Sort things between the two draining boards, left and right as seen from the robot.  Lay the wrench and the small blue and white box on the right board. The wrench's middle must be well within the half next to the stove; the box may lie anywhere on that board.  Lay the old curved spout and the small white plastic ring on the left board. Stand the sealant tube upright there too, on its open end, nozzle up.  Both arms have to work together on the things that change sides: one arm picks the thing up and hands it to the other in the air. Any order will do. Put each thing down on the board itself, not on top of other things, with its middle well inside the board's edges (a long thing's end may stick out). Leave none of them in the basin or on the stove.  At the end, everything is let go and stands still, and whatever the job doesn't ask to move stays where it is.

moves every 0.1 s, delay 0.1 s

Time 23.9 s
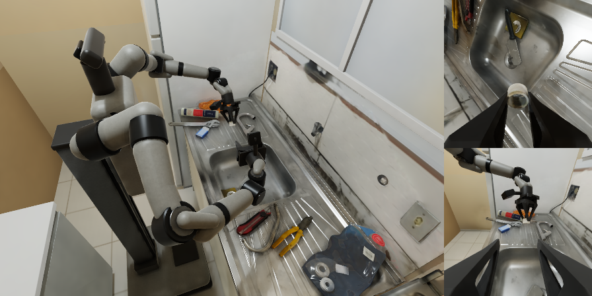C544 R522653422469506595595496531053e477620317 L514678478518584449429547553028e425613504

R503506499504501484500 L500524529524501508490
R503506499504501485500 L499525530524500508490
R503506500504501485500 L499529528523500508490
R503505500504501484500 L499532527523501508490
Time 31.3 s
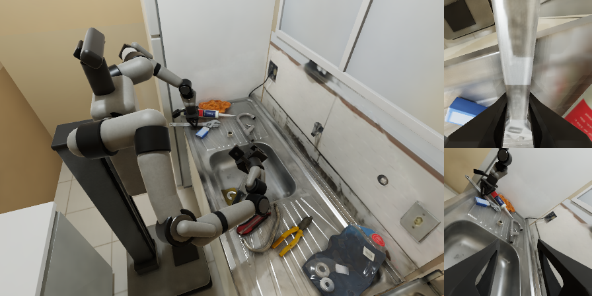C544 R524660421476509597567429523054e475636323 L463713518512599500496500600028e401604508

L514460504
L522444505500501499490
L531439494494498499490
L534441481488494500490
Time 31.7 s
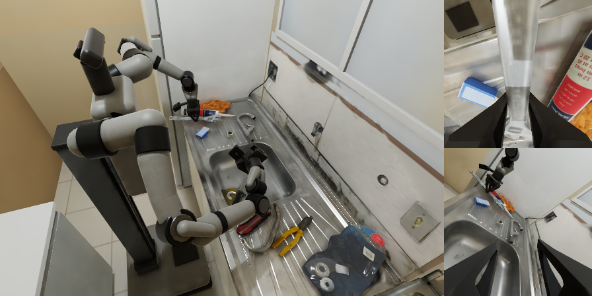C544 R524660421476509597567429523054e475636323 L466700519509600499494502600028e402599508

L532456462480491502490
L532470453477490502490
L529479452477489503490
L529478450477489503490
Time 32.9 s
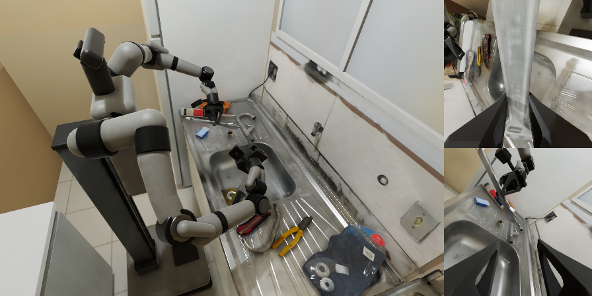C544 R524660421476509597567429523054e475636323 L496671466514562423446570547028e421604505

L526475450476489503490
L526474449476489503490
L525473446474489502490
L524472445473489502490
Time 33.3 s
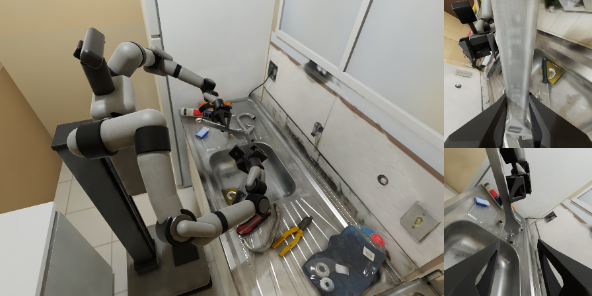C544 R524660421476509597567429523054e475636323 L507665449526539412435575514028e424608503

L521475453476491502490
L517477460480493501490
L513480472485494500490
L509482478488496500490
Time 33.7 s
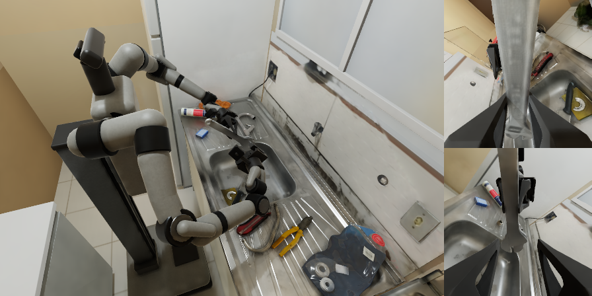C544 R524660421476509597567429523054e475636323 L515659433537517409432572486028e426615501

L505486486493498499490
L502488491495499498490
L501488494496500498490
L500489495497500498490
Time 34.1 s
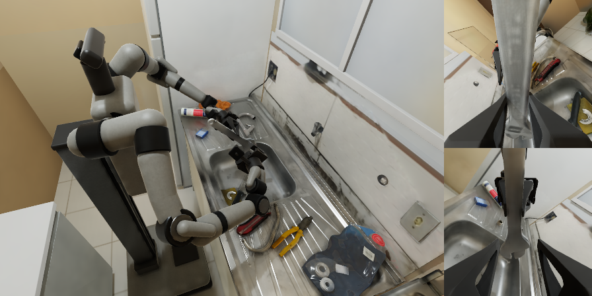C544 R524660421476509597567429523054e475636323 L516658430540512409432570480028e427617501

L500489495497500498490
L500489495497500498490
L501492497
L501494498
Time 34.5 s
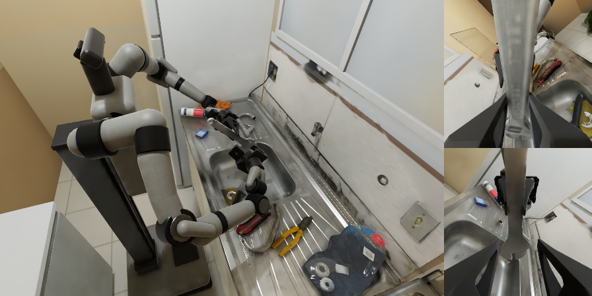C544 R524660421476509597567429523054e475636323 L516657429540511409432570478028e427617501

L500495498
L500497498
hold
hold
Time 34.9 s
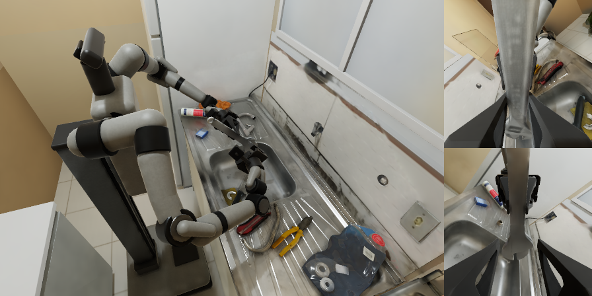C544 R524660421476509597567429523054e475636323 L516656429540510409433571478028e427617501

hold
R498503511
R497505519
R498505521
R498503517
R497503514
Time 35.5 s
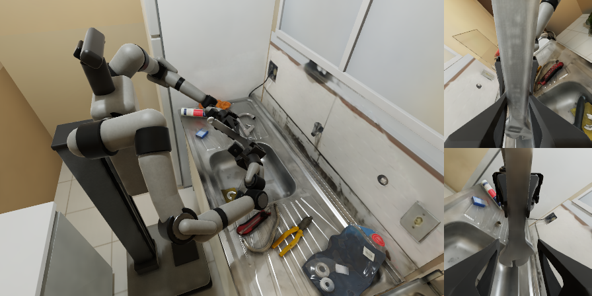C544 R524661427477509597566428522054e475639326 L516655429540509409433571478028e427617501

R496501512
R497501510
R496500509
R496501509
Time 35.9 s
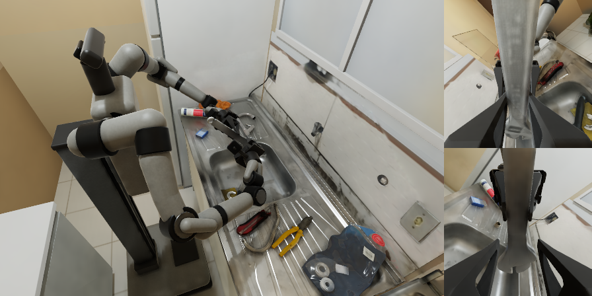C544 R523662431477509597566429522054e475640328 L516655429540509409433571478028e427617501

R496500509
R496501509
R497501506500500501460
R498501503500500501460
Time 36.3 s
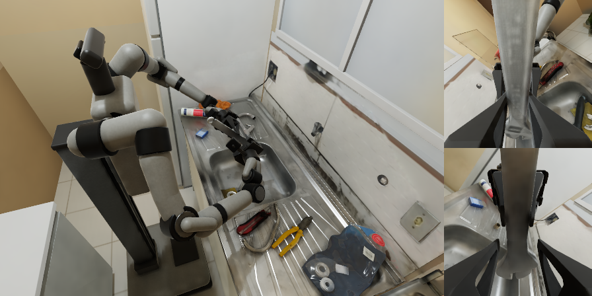C544 R522662433477509597566429522047e475641329 L516655429540509409433571478028e427617501

R499500502499500501461
R499500502499500501466
R499500502499500501466
R499501502500500500466
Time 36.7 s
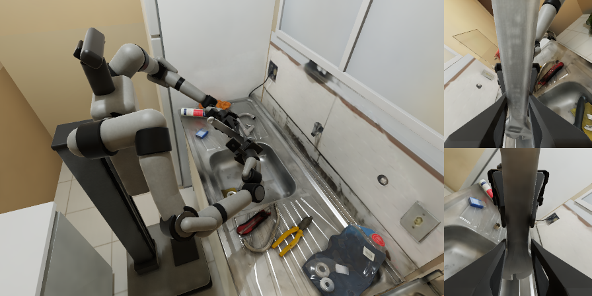C544 R522662434477509597567429522034e475641329 L516655429540509409433570477028e427617501

R499501502
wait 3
L500500500500501500524
L500500500500501500524
L500500499500501500522
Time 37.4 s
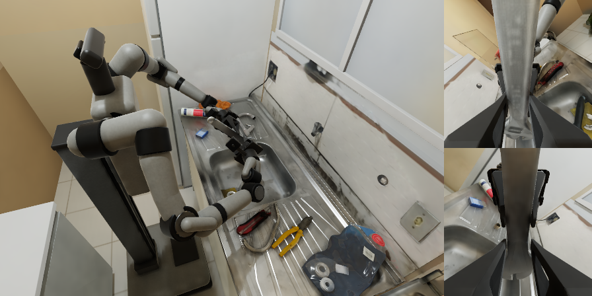C544 R522663434477510597567430523034e475641329 L516655429540508409433571477038e427617501

R501494498 L500505503
R501494499 L500505503
R501494499 L500505503
R501494499 L500504503
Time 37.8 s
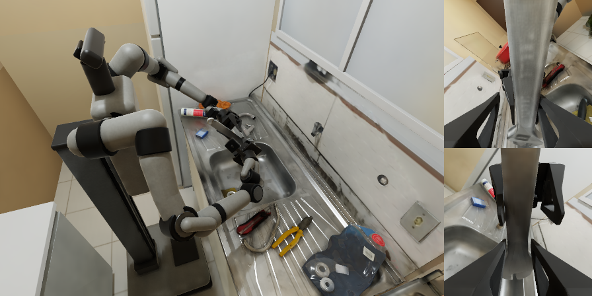C544 R521664434477510597568430524034e475642329 L516654428539508408433571477051e428617500

R504496490 L498503505
R507497481 L497503507
R513503464496503502490 L496503511
R517507452493506504490 L495504514
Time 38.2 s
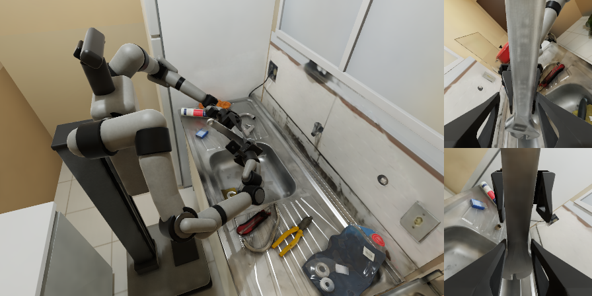C544 R522662430477508597568430522034e475639326 L516653429539508408433571478051e427617501

R516510450488511507490 L494504518
R512514454485514511490 L493504521
R509517456483516513490 L493506522499499505500
R509519455483517513490 L493507522497500508500
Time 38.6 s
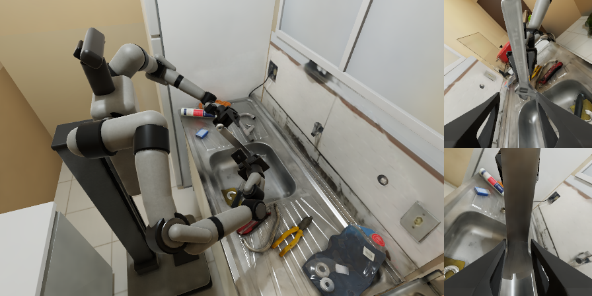C544 R528665412490522597579442521034e472626314 L514653436539507408433571477051e425615502

R510518454483517512490 L494508514496501510494
R511517454483517512490 L497508507496501511494
R511515454482517512490 L496508501496501512500
R512511455482516511490 L498507501496501511500
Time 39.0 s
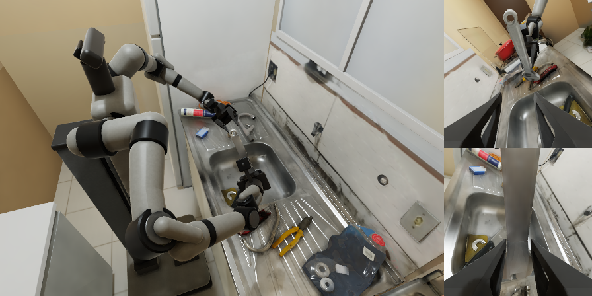C544 R531672395507542590592462511034e469608306 L513655441538506408424559473046e424614502

R514510454483516510490 L499506501496501511500
R513512454483516510490 L499509501496501512500
R511513454483516511490 L498508500496501512500
R512511454483516511490 L499508500495501511500
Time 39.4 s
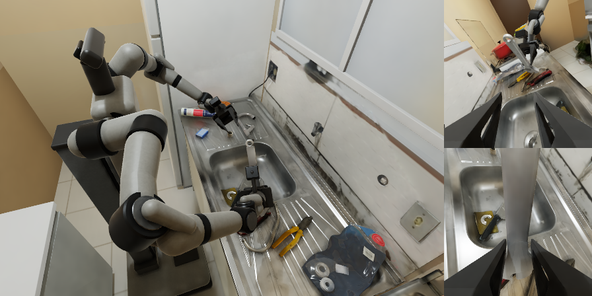C544 R535678378516563575598479496034e467594304 L514656442536505407416545470046e425614502

R512510454483516511490 L498507500495501511500
R511510454483516511490 L498508500495501512500
R509510455483516512490 L497509498496502512500
R510510454483516512490 L498507499496501512500
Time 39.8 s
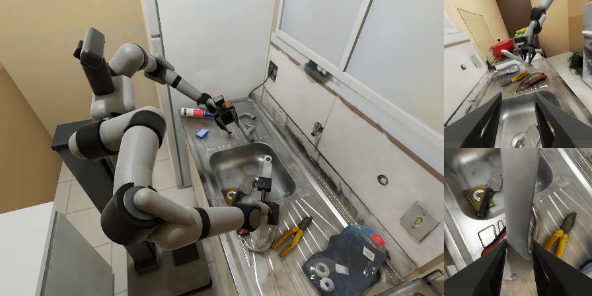C544 R539683361520581555597492476034e466588305 L514657442535504406410530468046e425614502

R513509453483516511490 L497507499495501512500
R514508454483516511490 L497507499495502511500
R512509455484516512490 L497506498495502511500
R512509455484516511490 L497506499495501511500
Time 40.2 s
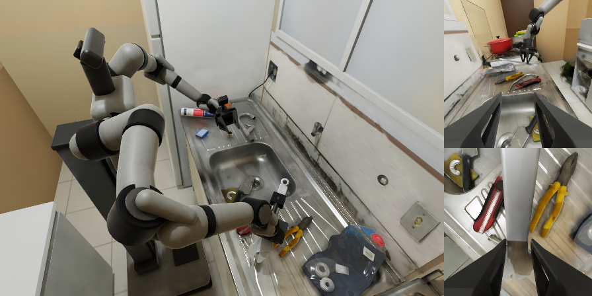C544 R542688344513594530590501455034e468591305 L515658443534502406407514467046e425614502

R512509454483516511490 L497506498496501509500
R511509455484516511490 L496505497496502508500
R512510457484517511490 L496505497497502507500
R512512457484517511490 L497505497497501506500
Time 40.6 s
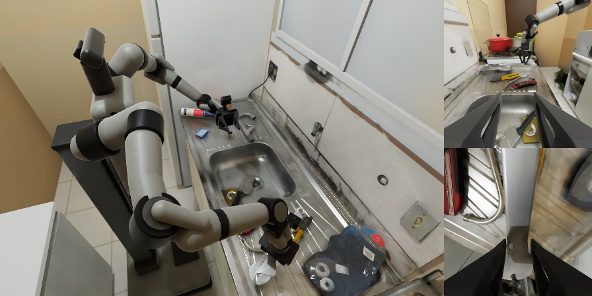C544 R545693326501600506577503436034e473601309 L515659444533501406406502467046e425614502

R509519470489513508490 L497505498498501506500
R505526482493508505490 L496504498498501505500
R500525492496504503490 L496504497498501504500
R499519495498503502490 L496504496498502504500
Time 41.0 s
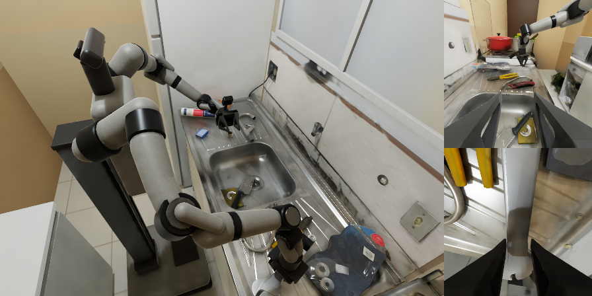C544 R549702316491599493567501426034e480612316 L515660444533500406406495467046e425614502

R500507493 L496504497499502503500
R500500489497501500490 L497503497
R500497489497501500490 L497503497
R499497488497502500490 L497503498
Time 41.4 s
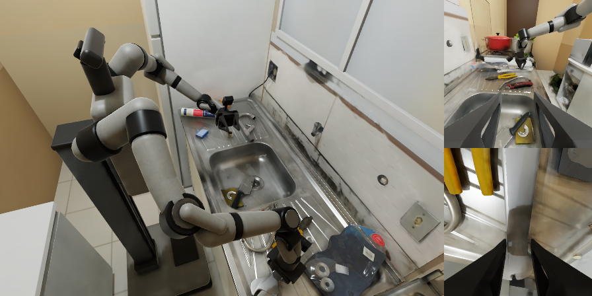C544 R549706317490599494567502425034e481615318 L515660444532500405406493468046e425614502

R499497489497502500490 L497503498
R499497489 L498502498
R499498490
R499498493
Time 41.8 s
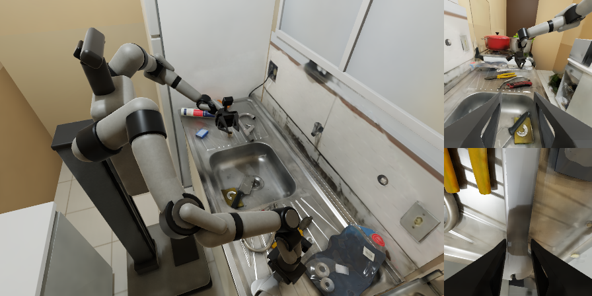C544 R549706317491599493567501425034e481615318 L514660443532500405406492468046e425614502

R499499496
hold
hold
hold
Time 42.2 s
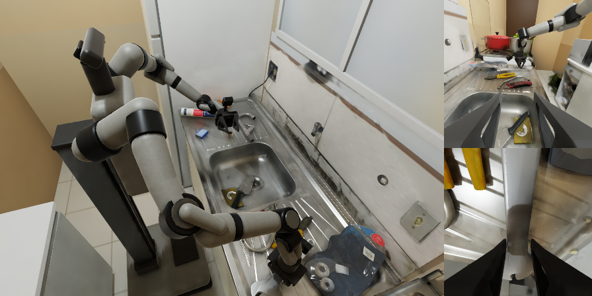C544 R549706315490599492566500425034e481615318 L514661443532500405406492468046e425614502

R500506500
R500511500
R499515502
R500515504
R502512505
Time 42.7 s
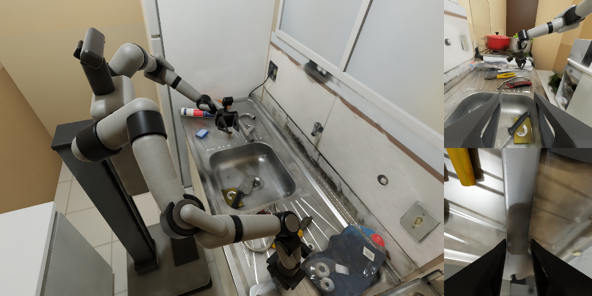C544 R548709314489599491564500424034e481617319 L514661443532500405406492468046e425614502

R503509505
R503505503501499499518
R502503502501499499518
R501502502500499500517
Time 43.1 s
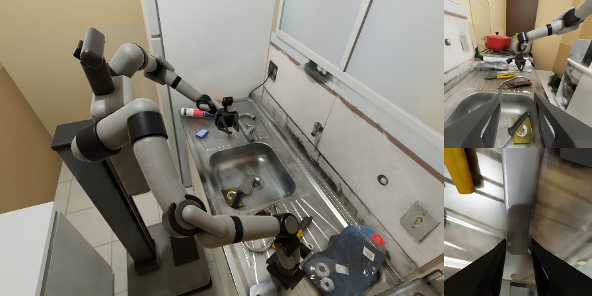C544 R549711314490599492565500424041e482619320 L514661443532500405406492468046e425614502

R498504503
R498504504
R497505506
R497505505
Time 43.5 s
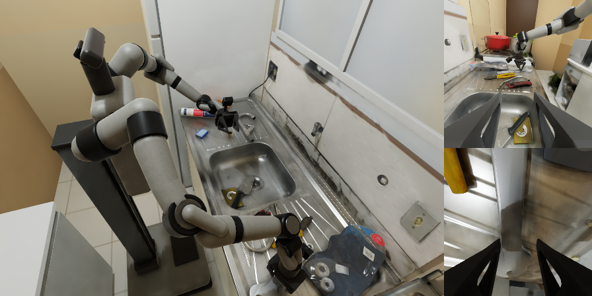C544 R550710313491599490564498424051e482618320 L514661443532500405406492468046e425614502

R498504504
R499502502
R499501501
hold
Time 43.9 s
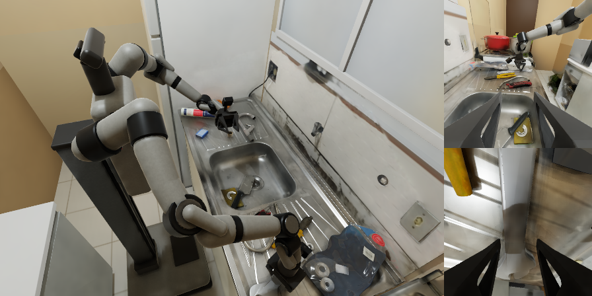C544 R549711314491599491565499424051e482618320 L514661443532500405406492468046e425614502

hold
R500492500
R500483500
R502467507501498499500
R505455512501497498500
R508467530501493497484
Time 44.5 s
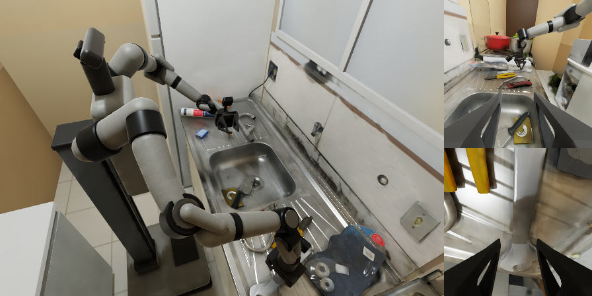C544 R549704318491599492567501426051e481615319 L514661443532500405406492468046e425614502

R508484544502490497484
R507497557503488498492
R507500559503488498500
R511496557503488497500
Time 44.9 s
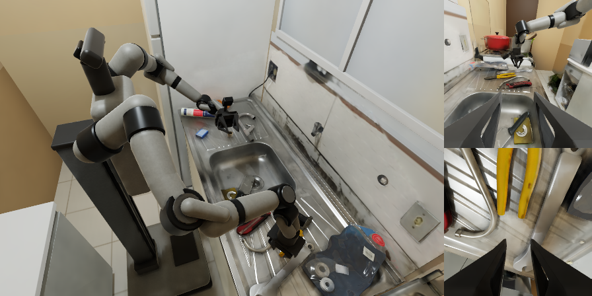C544 R551699336494600495577502436034e483612320 L514661443532500405406492468046e425614502

R512494556503488496500
R510496548503490497500
R507498541502491498500
R506497527501494498500
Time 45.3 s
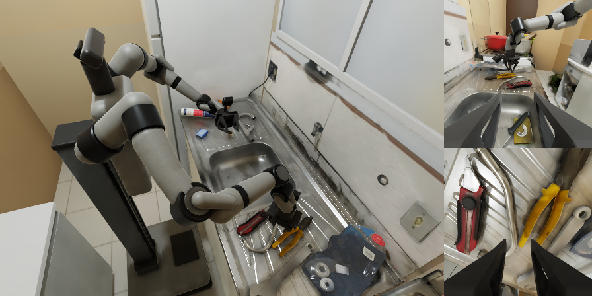C544 R554699356498600498586500449034e487615326 L514661443532500405406492468046e425614502

R505497520501496498500
R503497509
R502498503
R502498499
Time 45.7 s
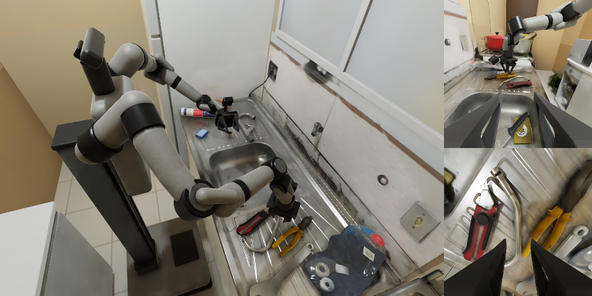C544 R555698363500600499589500454034e488616329 L514661443532500405406492468046e425614502

R502498499
R502498500
R502498500
R502498500
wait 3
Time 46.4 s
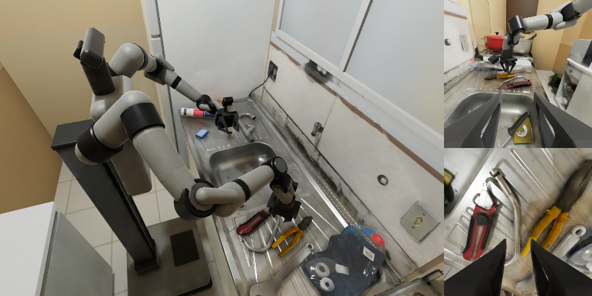C544 R556698363500600499589499454034e488616329 L514661443532500405406492468046e425614502

hold
R499513502
R499523503501499500500
R497528503
R496518500
R499512500
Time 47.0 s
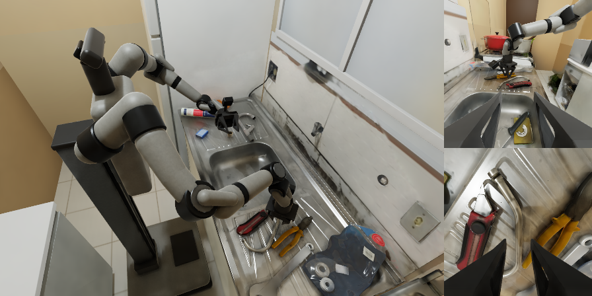C544 R555705364500600500589500455034e488619330 L514661443532500405406492468046e425614502

R501513500
R501514499
R497515499
R499511500
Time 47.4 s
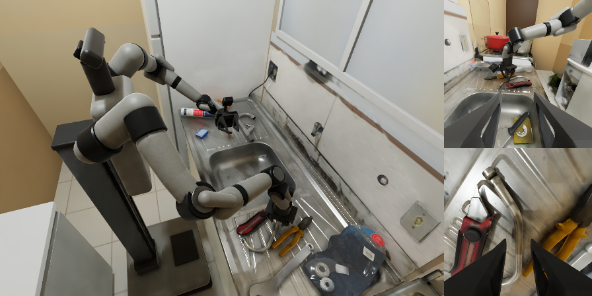C544 R555709364500600500589500455034e488622332 L514661443532500405406492468046e425614502

R500508500
R500509499
R499510498
R499509498
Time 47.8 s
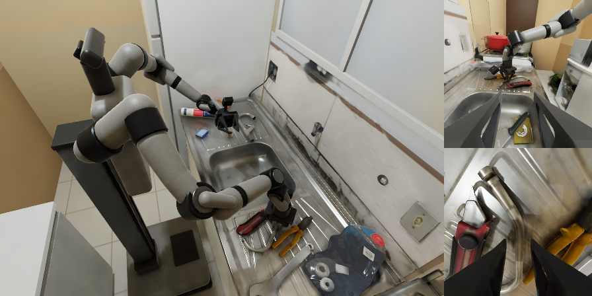C544 R556712364500600500589500455034e488624333 L514661443532500405406492468046e425614502

R499506499500500500466
R500503499500500500466
R500502499500500500481
R500502499500500500489
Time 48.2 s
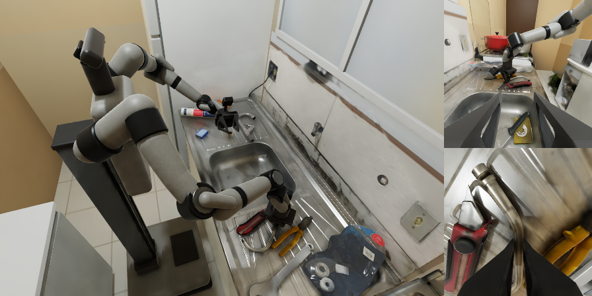C544 R555713364500600500590500455012e488624333 L514661443532500405406492468046e425614502

R499502499500500500489
R499502499500500500489
R499502499
hold
R499502499
R499501499
R499501499
R499501499
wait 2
R499490500
R499480500
R500459501
R502442502501500500490
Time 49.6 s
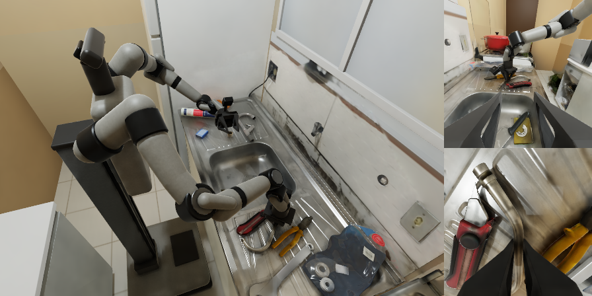C544 R554710364500600500590500456012e487622331 L514661443532500405406492468046e425614502

R501434514510497498490
R494438522516496498490
R486456528520494499490
R480474532523492500490
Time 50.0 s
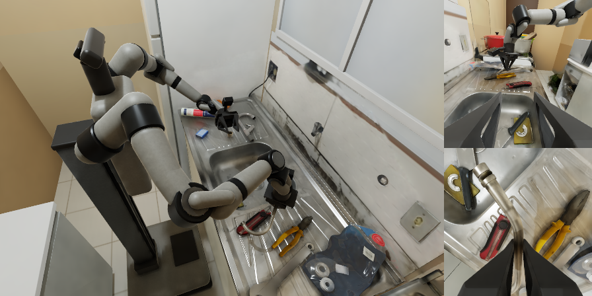C544 R552687373501598517592506462012e485612322 L514661443532500405406492468046e425614502

R476483533524492500490
R477482533523492500490
R479480534523492500490
R479479536524492500490
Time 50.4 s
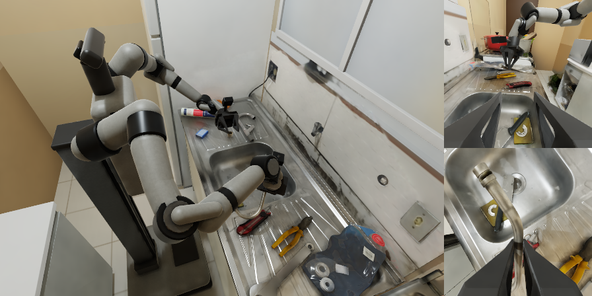C544 R543679388496586551596517478012e478613314 L514661443532500405406492468046e425614502

R479480536524492499490
R479480536524492499490
R479479536524492500490
R479478537524491500490
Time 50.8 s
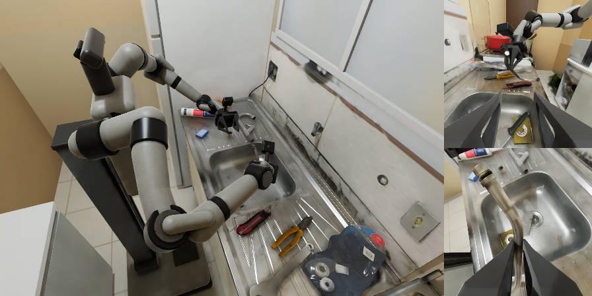C544 R535671404490563577598521496012e474616311 L514661443532500405406492468046e425614502

R478477538525490499490
R477475541526490500490
R477476540526491500490
R478475540526491500490
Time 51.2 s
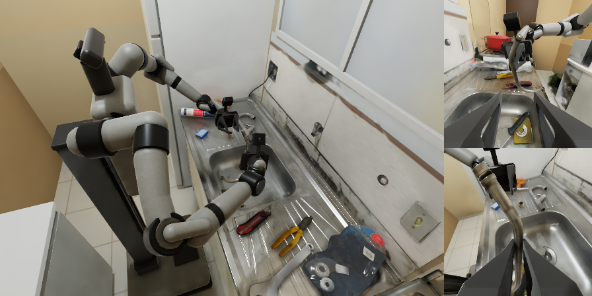C544 R526662419480533592597517515012e472626313 L514661443532500405406492468046e425614502

R481480534522492500490
R483483529518493500490
R489486520513495499490
R492489515509496499490
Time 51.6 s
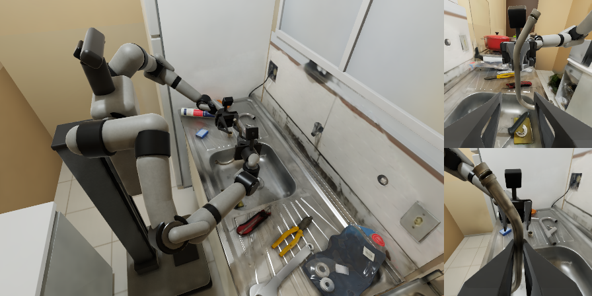C544 R519655431472506596595511528012e471638320 L514661443532500405406492468046e425614502

R496493507504497499490
R498496503
R499497501
R499497501
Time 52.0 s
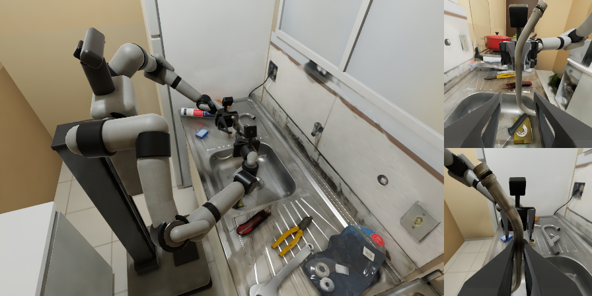C544 R518654434470501595595509530012e470641322 L514661443532500405406492468046e425614502

R499496501
R499496501
R499497501
R500498501
hold
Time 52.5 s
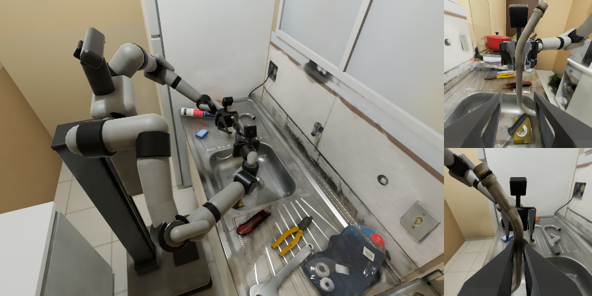C544 R518654434469501595595509531012e470641322 L514661443532500405406492468046e425614502

hold
hold
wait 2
L504500489
L506500480
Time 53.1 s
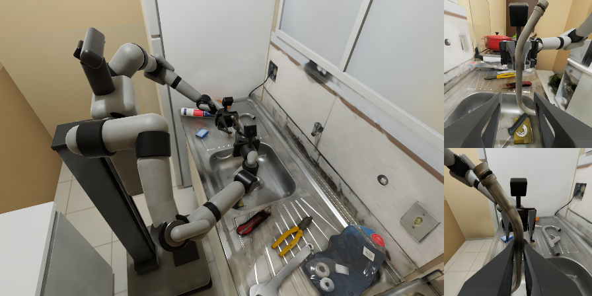C544 R518654434469501595595509531012e471641322 L514661443532500405406492468046e425615502

L507499476
L506499481
L505500487
L504500488
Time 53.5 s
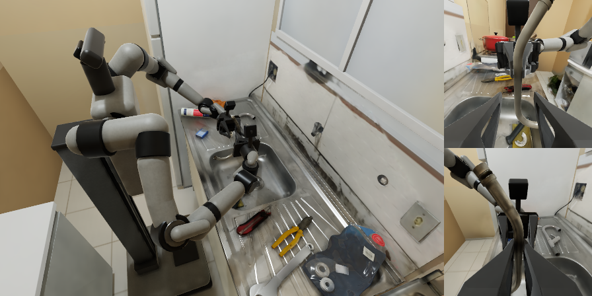C544 R518654434469501595595509531012e471641322 L516661435532499405405491469046e427617500

L504500490
L504500492
L503500492
L503500492
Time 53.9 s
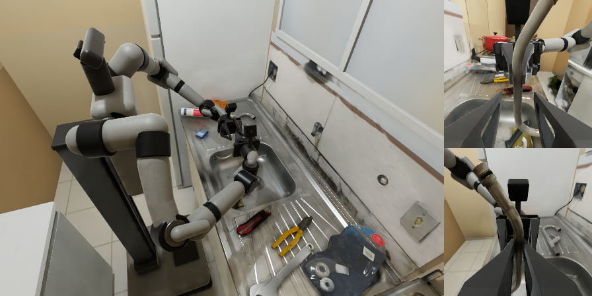C544 R518654434469501595595509531012e471641322 L517661432532499405405491469046e428618500

L503500492
L503499494
L502500497501499499460
L501500499501499499460
